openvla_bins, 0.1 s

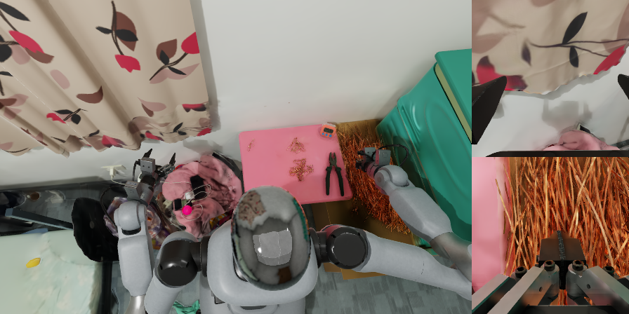R 561 12 1240, 2 -22 98, 100 0 -2, 1. L -288 -23 1060, 21 -75 62, 98 16 -13, 98. Camera 1177, -2 -38 -92

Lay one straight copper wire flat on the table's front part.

128 124 126 132 128 129 0 128 128 128 128 128 128 255
